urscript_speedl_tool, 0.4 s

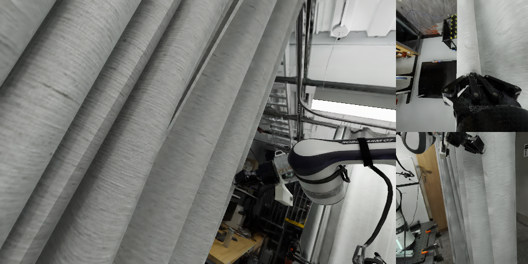R 118 -27 716, -65 57 50, -60 2 -80, 4. Camera 474, -9 -20 97, 91 -41 0

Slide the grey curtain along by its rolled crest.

speedl(in_tool([0.004, 0.043, -0.005, 0.00, 0.00, 0.00]), a=5)
rq_move(255)
